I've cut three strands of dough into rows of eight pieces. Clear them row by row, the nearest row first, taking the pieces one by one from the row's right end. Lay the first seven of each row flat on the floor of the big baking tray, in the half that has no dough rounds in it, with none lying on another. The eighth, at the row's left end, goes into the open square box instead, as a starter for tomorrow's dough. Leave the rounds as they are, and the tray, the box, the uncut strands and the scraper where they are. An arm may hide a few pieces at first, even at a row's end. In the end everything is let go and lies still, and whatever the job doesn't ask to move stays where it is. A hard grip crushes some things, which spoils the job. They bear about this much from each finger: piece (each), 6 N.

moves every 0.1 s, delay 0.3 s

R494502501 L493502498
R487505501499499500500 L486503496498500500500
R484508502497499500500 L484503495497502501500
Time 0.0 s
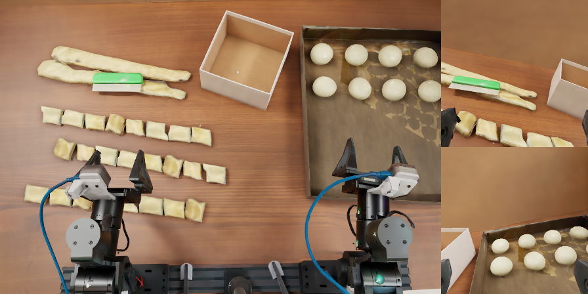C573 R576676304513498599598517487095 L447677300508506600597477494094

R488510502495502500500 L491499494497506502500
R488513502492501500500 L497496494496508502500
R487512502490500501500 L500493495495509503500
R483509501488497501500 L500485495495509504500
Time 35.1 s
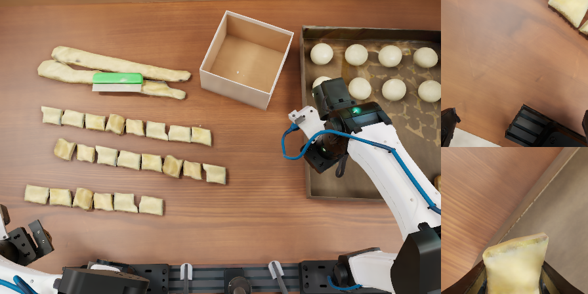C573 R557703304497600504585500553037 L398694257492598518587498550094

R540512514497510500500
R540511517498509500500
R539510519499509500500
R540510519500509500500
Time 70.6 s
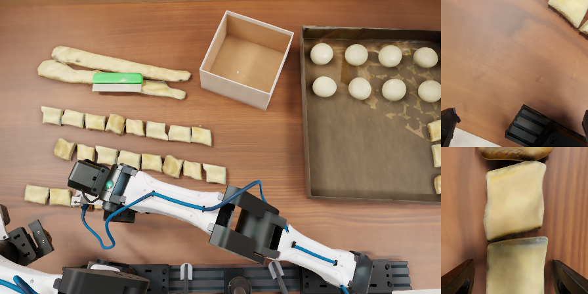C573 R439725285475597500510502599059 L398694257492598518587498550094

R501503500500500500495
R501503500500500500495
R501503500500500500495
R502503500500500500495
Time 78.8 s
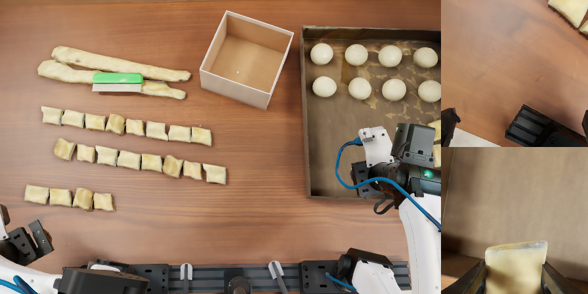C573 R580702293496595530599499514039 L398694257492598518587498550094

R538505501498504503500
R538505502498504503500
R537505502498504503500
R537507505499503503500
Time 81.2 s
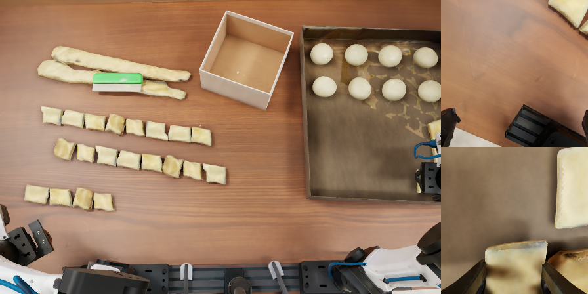C573 R625722295503596527600499492039 L398694257492598518587498550094

R493510496498499504500
R493510496498499504500
R493509496498499504500
R493510496498499504500
R493509496498499504500
R494507497499499503500
R495504497
R496503497
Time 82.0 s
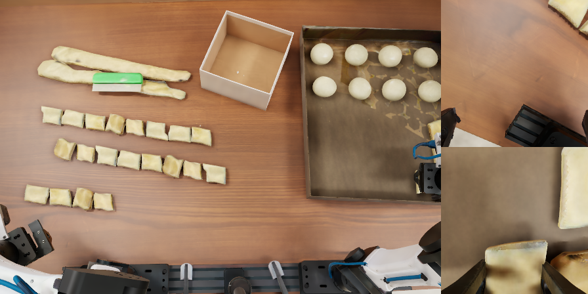C573 R624723295502596527600500492039 L398694257492598518587498550094

R496503497
R497503497
R497503496
R497503497
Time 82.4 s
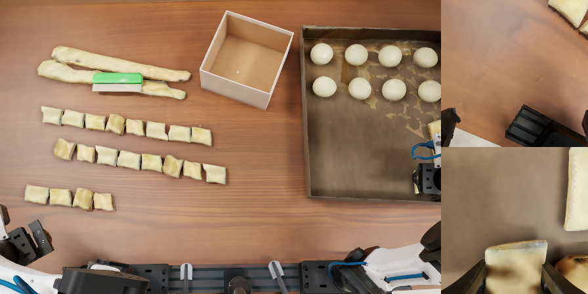C573 R624724295501596527600501493039 L398694257492598518587498550094

R498502498
hold
hold
hold
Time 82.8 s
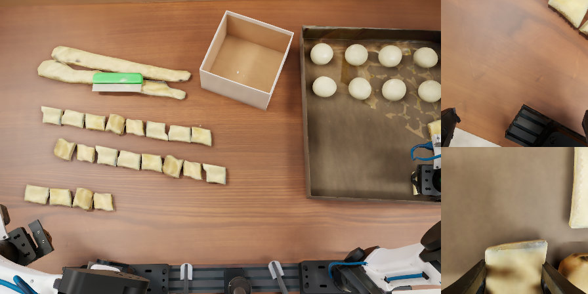C573 R623724294500596526600502493039 L398694257492598518587498550094

R500500500500500500509
R500500500500500500509
R501494500501500499505
R501488501502500498500
R502479502503500496500
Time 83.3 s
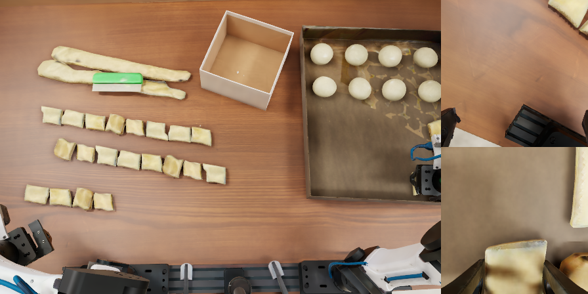C573 R623724294500596526600502493045 L398694257492598518587498550094

R503470503505500493500
R505463504507500491500
R504462503507500491500
R500469502505500494500
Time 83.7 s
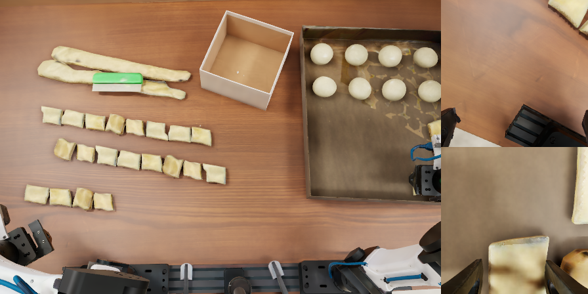C573 R623722294500596527600502493047 L398694257492598518587498550094

R497475502503500496500
R489480502502500497500
R484481503503500497500
R474484502503498497500
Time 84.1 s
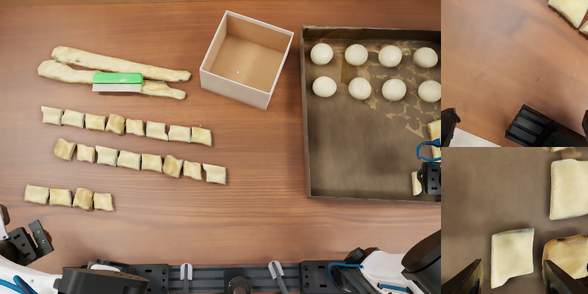C573 R623713294506595531600496493047 L398694257492598518587498550094

R466489500502498498500
R461492499501497498500
R460492498501497498500
R461492498501497498500
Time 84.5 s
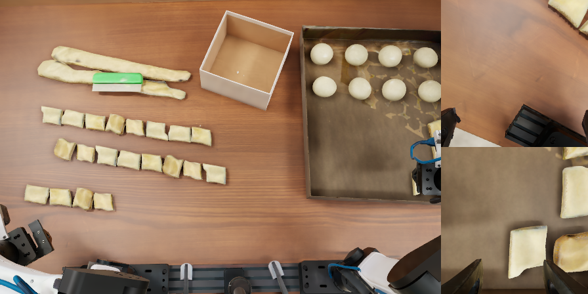C573 R614709294505594534600495497047 L398694257492598518587498550094

R462492497501497498500
R462493497501496498500
R462493497501496498500
R462494497502496499500
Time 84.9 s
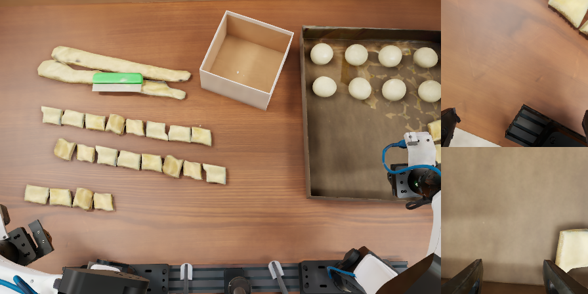C573 R601708294502594534600496504047 L398694257492598518587498550094

R463494497502496499500
R463494496502496499500
R462495497501496499500
R463495497501496499500
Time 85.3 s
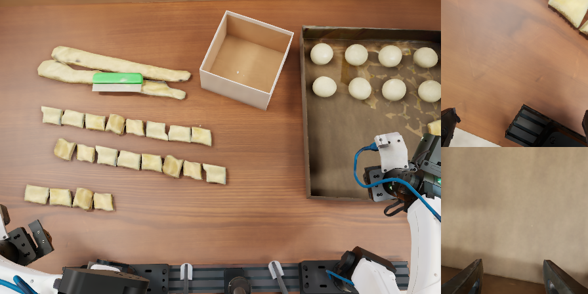C573 R587707293498593536599496515047 L398694257492598518587498550094

R464495497501497499500
R464496496502497499500
R463496497502496499500
R470497497502498499500
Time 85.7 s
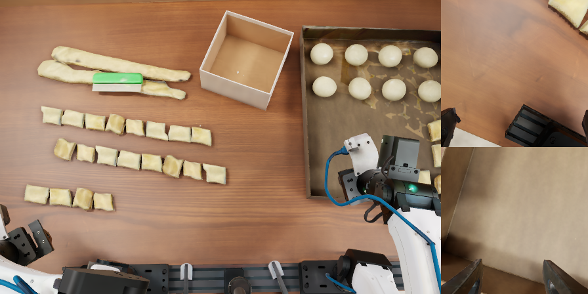C573 R572706293493593536596497527047 L398694257492598518587498550094

R470496499503498499500
R468496500503497499500
R464496501504496499500
R463495503504495500500
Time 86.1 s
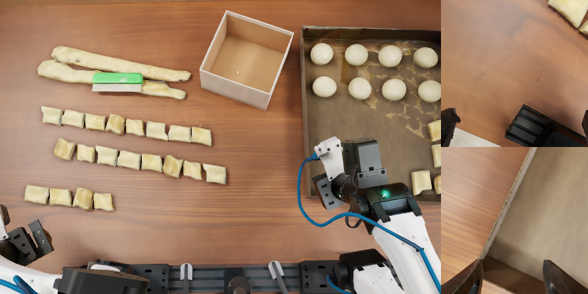C573 R558706291487593534593499538047 L398694257492598518587498550094

R462493505505495501500
R461491507506495501500
R458490509506494502500
R456488511507494503500
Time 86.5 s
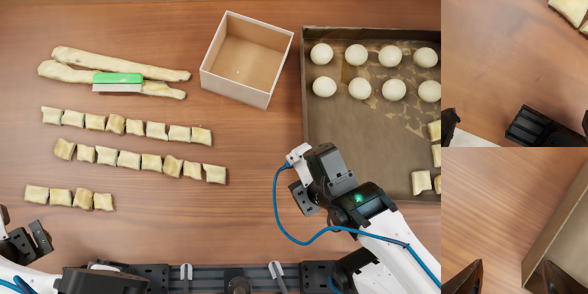C573 R545707288483593531587499549047 L398694257492598518587498550094

R456488511507494503500
R454488510507493504500
R453488509507492504500
R453489509506492504500
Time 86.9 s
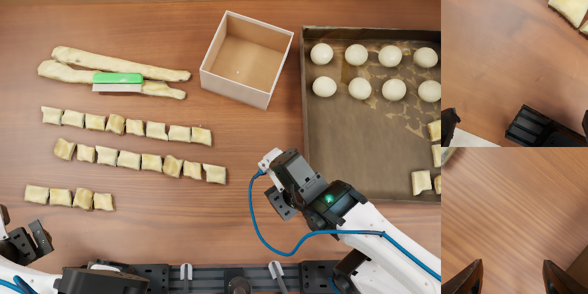C573 R532709287479593529581500559047 L398694257492598518587498550094

R452489508506492504500
R450489508506492504500
R450488507506491505500
R449489508505491505500
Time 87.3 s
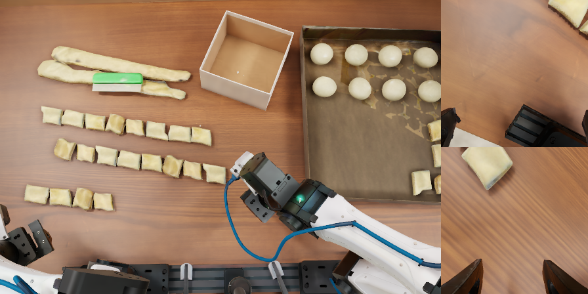C573 R518711287474593527573500569047 L398694257492598518587498550094

R449489507505491505500
R448489505505490505500
R447489503505489505500
R445489503504488505500
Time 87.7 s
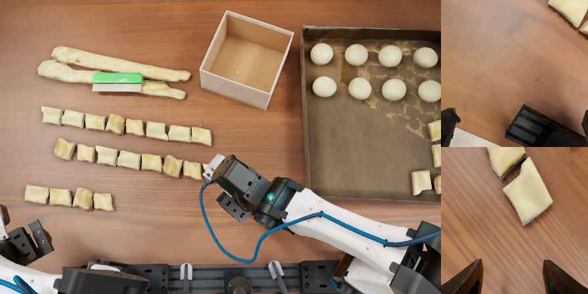C573 R504712288470592525565501576047 L398694257492598518587498550094

R449489503504489505500
R449490502504489506500
R448490501503489506500
R445490500503489506507
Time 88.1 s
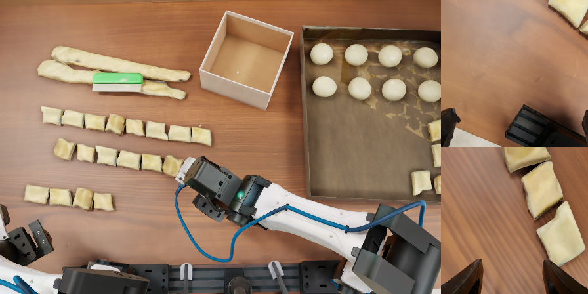C573 R490713288466592522556501583047 L398694257492598518587498550094

R444490500503489506507
R445490499503489506500
R445490499503489505500
R445491498502490505500
